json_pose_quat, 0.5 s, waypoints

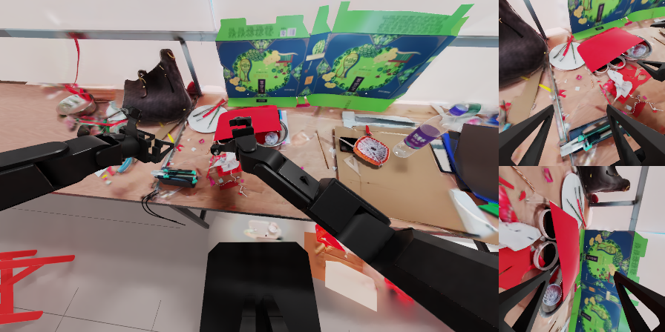R 605 69 140, 90 21 -37, 37 8 93, 98. L 538 317 175, 68 -35 -64, -46 -89 -1, 79. Base. Camera 216 28 566, 50 2 -86, 0 -100 -2
{"right": {"position": [0.605, 0.069, 0.140], "rotation": [0.346, 0.517, 0.648, 0.440], "gripper": 0.098}, "left": {"position": [0.538, 0.317, 0.175], "rotation": [0.096, 0.880, -0.215, 0.413], "gripper": 0.079}, "base": [0.000, 0.000, 0.000]}

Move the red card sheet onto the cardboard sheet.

{"right": {"position": [0.699, 0.091, 0.082], "rotation": [0.342, 0.509, 0.654, 0.442], "gripper": 0.099}, "left": {"rotation": [0.095, 0.880, -0.215, 0.412], "gripper": 0.080}}
